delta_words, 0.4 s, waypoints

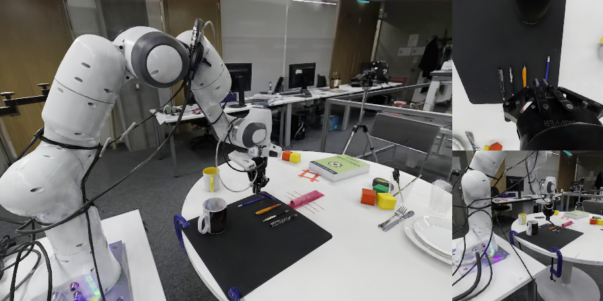R 108 498 805, -3 100 -1, -47 0 88, 13. Camera 578, -1 36 93, 100 3 0

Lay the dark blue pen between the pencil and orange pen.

R left 14 down 61 near 5 tipaway 1 tipright 2 close 13
